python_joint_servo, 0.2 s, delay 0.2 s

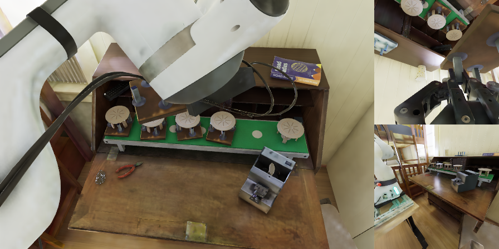R joints -61 -28 11 -109 47 90 -76, 435 -177 588, 58 34 -75, -49 87 1, 13. Camera -18 -202 947, 64 -1 -77, -6 -100 -4
arm.servo_j([-1.071, -0.488, 0.200, -1.903, 0.822, 1.576, -1.330])
arm.gripper.move(0.013)

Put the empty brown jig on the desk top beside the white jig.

arm.servo_j([-1.045, -0.399, 0.339, -1.906, 0.877, 1.820, -1.250])
arm.gripper.move(0.000)
